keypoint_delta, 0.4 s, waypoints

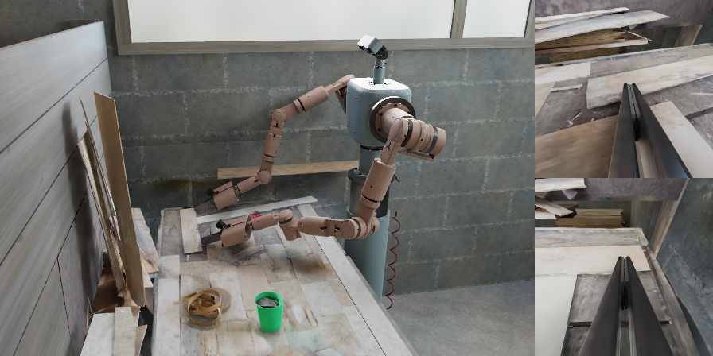R -307 851 1942, -91 40 -13, -15 -1 99, 0. L -237 849 1630, -93 36 8, 9 1 100, 0. Camera 870, 0 34 94, 100 0 0

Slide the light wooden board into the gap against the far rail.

R500500500500500500500500500 L503500494499499500499500500
